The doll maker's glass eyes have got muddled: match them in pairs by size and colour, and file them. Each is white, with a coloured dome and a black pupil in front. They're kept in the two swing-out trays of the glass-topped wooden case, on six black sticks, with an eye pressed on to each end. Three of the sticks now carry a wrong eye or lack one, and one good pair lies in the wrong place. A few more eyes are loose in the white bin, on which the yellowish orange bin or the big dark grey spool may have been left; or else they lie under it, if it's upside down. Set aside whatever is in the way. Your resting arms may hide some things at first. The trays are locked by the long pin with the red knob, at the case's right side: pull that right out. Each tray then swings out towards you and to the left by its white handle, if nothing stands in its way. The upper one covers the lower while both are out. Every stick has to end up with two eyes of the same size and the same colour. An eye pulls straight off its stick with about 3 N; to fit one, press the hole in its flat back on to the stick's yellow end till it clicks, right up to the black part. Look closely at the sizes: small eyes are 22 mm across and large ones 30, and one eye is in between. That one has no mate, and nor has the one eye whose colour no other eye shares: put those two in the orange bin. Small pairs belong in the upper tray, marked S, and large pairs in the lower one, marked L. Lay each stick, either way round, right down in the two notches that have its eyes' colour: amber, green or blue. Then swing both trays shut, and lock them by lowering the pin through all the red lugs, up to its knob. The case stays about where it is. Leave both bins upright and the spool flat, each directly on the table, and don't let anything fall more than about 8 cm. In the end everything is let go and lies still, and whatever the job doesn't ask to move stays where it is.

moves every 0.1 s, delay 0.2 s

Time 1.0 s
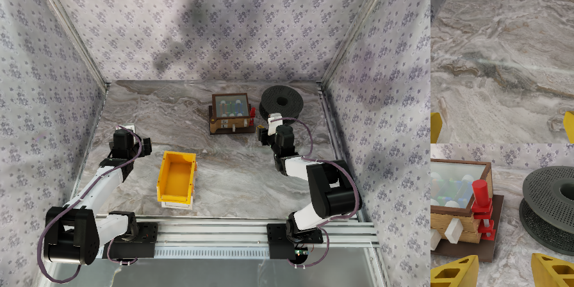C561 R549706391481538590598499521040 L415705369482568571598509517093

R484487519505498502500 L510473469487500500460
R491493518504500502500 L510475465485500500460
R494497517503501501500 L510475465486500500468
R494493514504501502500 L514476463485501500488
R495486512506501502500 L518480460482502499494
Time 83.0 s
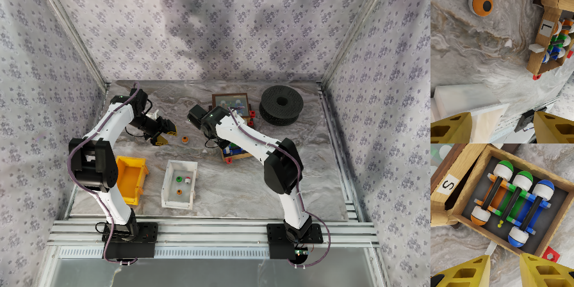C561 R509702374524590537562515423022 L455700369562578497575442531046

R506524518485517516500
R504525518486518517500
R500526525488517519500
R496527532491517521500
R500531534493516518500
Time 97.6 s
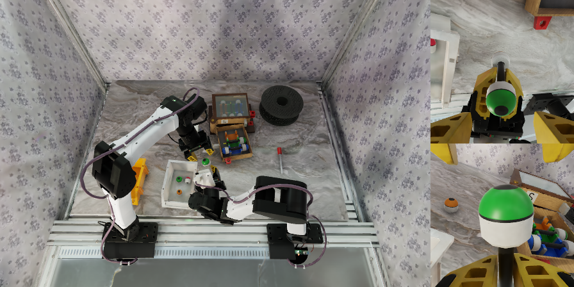C561 R492709344494516599595469511010 L487693345535591477592472526046

hold
hold
hold
L499498500
L499498500
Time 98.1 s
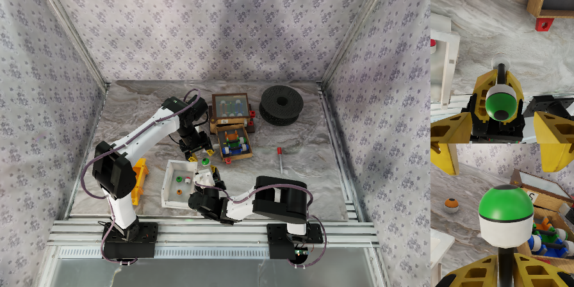C561 R492709344494516599595470511010 L487694345533592477592473528046

L500498500
L500497500
L504501498500503498500
L508506496500505495500
L509511495499503496500
L510514495499502496500
L510513495498501497500
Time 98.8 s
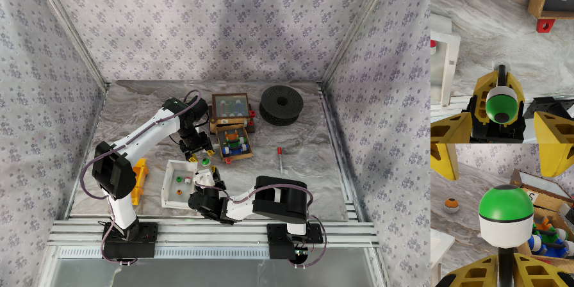C561 R492709344494516599595470511010 L487696344533592477593474527046

L510514493498501497500
L508508494498500497500
L507504496498500497500
L506498499498500496500
L505497499498500496500
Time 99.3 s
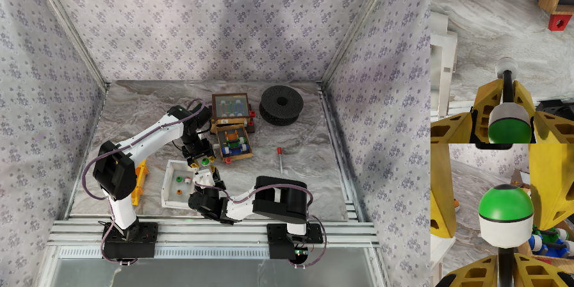C561 R492709344494516598595470511010 L489702342532592476593475526046

L505497499498500497500
L505497499498500497500
L504497499498500497475
L504498500499500498475
L503498500499500498487
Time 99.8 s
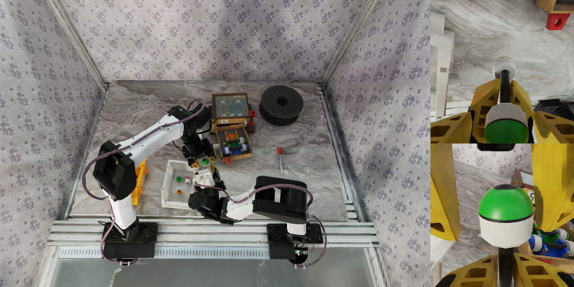C561 R492709344494517598595470511010 L489702342533591475593473526034

L501499500499500499492
L501499500499500499492
L501499500499500499492
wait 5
R500501500 L501499500
R501503500499500498490 L501498500
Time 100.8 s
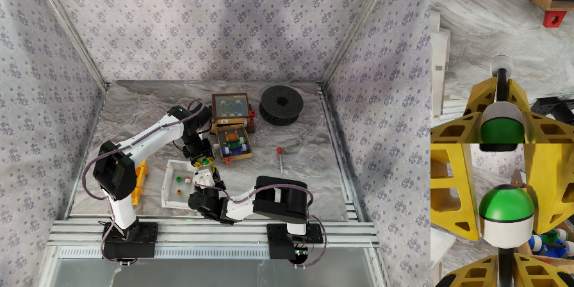C561 R492709344494516598595469511010 L490701342534591475592472526029

R501505500499499497491 L501498500500500499490
R502509499498499496490 L501497500
R502512499497498494491 L500496501501500499490
R504516499497498493491 L500493502
R505519498496498491490 L500491502502500498490
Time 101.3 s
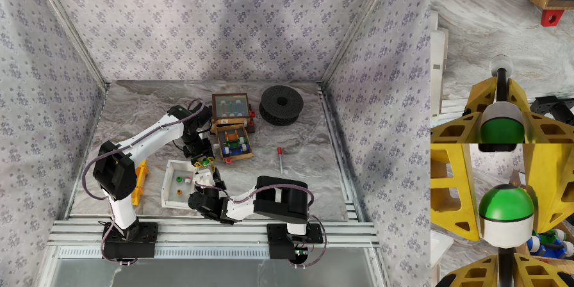C561 R492709344495516599594469510010 L490701342535590475592472526029

R506522498496497490491 L500487502502500498490
R507525497495497488490 L499485503502499497490
R506524497495497489491 L498483503502500498490
R505523497495497490490 L498483502503500498490
R504520498496497493491 L497486502503500499490
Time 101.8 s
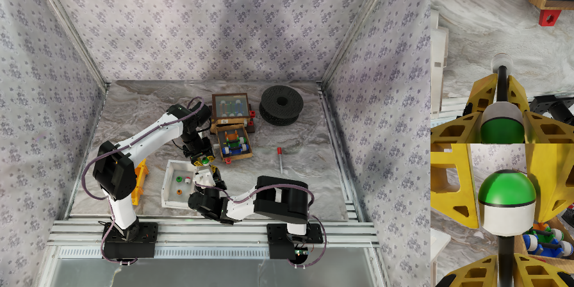C561 R493710344495517598593465511010 L490699343536590475592471527029

R505517499497498494491 L492493499
R505516499498499495491 L490496499502500503490
R506515499498499495490 L490497499502500503490
R516512501494494492491 L491497500502500503490
R525507504489488489490 L491497500503500503490
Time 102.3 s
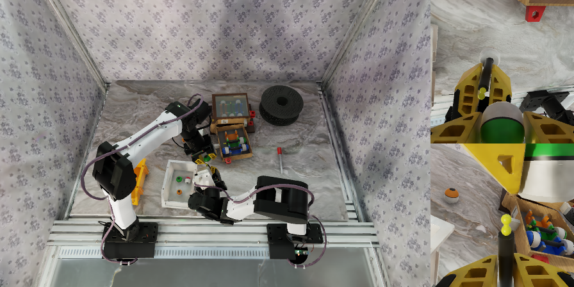C561 R493712344493520598592463514010 L492696343539589475591468527029

R534500505487485487491 L491497501503500502490
R534488507487486489491 L492499502503500502490
R530490505487483488491 L493502502502500503490
R529499503485480485490 L495506501501500504490
R528504505483478483490 L497506501500500503490
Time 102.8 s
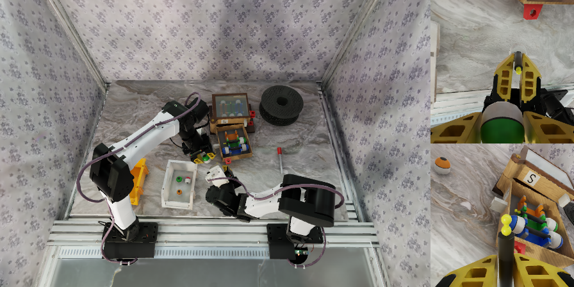C561 R507712345484535592583455531010 L490694343540589477590467526029

R525504505482477483491 L498505500
R517496510484476486491 L499504500
R511488513485475488490 L500504499
R507491514484474488490 L500504499
R503491516484474488490 L500504499
